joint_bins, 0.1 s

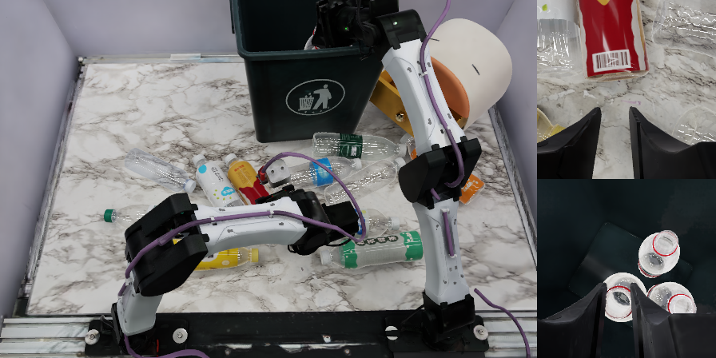R joints 17 136 153 -50 -16 -6, 565 -83 278, 68 51 -52, 56 -82 -8, 24. L joints -69 112 82 -64 -49 -95, 228 18 87, 69 32 -65, 42 -91 0, 28. Camera -168 36 974, 48 0 -87, -1 -100 0

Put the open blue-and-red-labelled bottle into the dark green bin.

128 129 130 127 128 129 129 128 128 128 128 128 128 78
